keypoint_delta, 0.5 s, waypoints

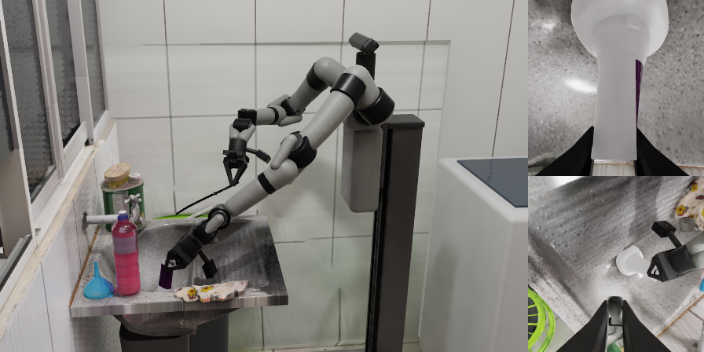R -98 660 1748, -12 86 -50, -19 -52 -84, 11. L -277 844 1545, -66 73 17, -26 0 -97, 29. Camera 804, 0 34 94, 100 0 0

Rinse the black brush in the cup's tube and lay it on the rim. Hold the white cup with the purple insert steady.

R457464468514481462502486483 L500500500501500506498500494
